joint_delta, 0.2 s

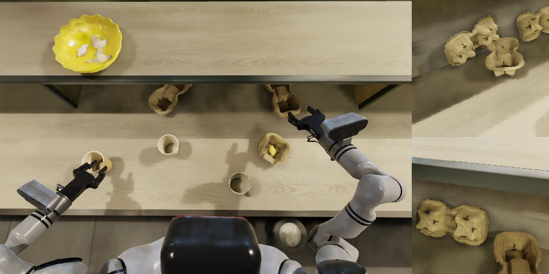R joints 11 112 -48 -114 -129 -88 149, 431 -316 183, 79 24 -56, 30 -95 2, 64. L joints 25 -113 40 102 92 92 -103, 258 359 121, 76 -37 -53, -49 -86 -11, 36. Camera 143 -10 858, 29 1 -96, 1 -100 -1

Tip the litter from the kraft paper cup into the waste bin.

L490491527452518471547499
